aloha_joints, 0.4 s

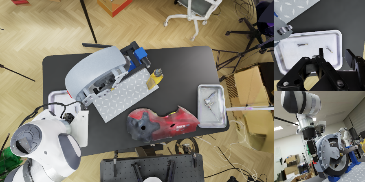R joints 78 16 -38 -124 19 135 -56, 420 366 220, -2 3 -100, -99 12 3, 49. Camera 461 135 904, 15 -15 -98, -13 -98 13
[1.353, 0.275, -0.662, -2.169, 0.327, 2.364, -0.984, 0.56]

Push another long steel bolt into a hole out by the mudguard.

[1.289, 0.420, -0.530, -2.095, 0.378, 2.438, -1.316, 0.56]
